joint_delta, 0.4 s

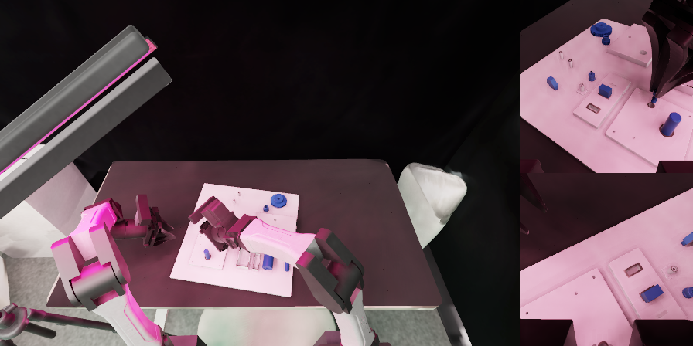R joints 50 116 84 -18 0 0, 320 131 59, 41 49 -77, 76 -65 0, 9. L joints 28 111 76 -65 61 101, 347 286 76, 33 -82 -48, -93 -37 0, 28. Camera -89 2 882, 65 -1 -76, -3 -100 -1

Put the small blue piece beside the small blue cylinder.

R501507495508500494491 L500500500500500500501
